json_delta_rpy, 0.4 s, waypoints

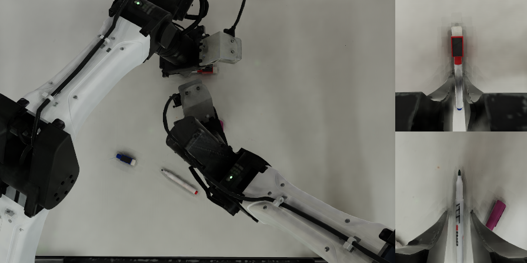R 287 -14 18, 60 25 -76, 40 -92 0, 25. L 432 11 19, 1 -46 -89, -100 -1 0, 8. Camera 163 -14 736, 18 0 -98, 1 -100 0

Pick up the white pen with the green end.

{"right": {"position": {"x": -0.4, "y": -0.5, "z": -4.9}, "rotation": {"roll": 0.3, "pitch": 0.1, "yaw": -0.3}, "grip": 0.31}, "left": {"position": {"x": -1.0, "y": 0.3, "z": 1.0}, "grip": 0.29}}
